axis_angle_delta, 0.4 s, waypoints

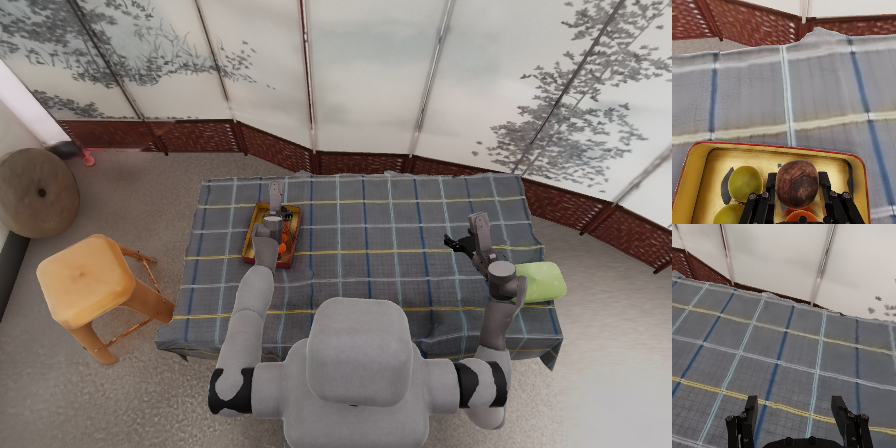R 471 -354 259, 80 17 -57, 23 -97 4, 70. L 684 224 56, 69 -5 -73, -7 -100 0, 37. Camera -103 32 1397, 48 -1 -88, -2 -100 -1

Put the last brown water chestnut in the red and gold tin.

left position: 0.1 -0.1 -1.4; rotation: 0.17 0.10 -0.98 0.2; gripper: 3.1
